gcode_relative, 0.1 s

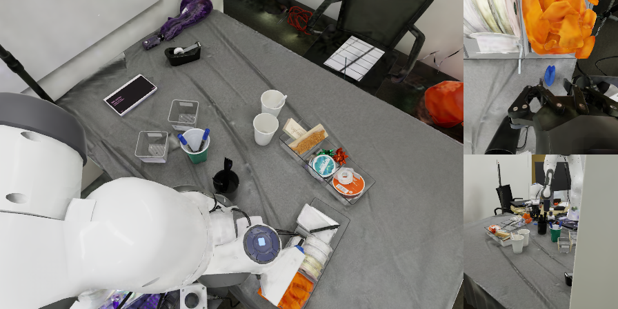R 273 -283 49, 0 0 -100, -100 -3 0, 54. Camera 182 -291 894, 35 29 -89, 64 -77 0

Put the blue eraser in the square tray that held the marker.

G91 G1 X0.1 Y0.0 Z-4.4 A0.0 B0.0 C0.0 S54.1
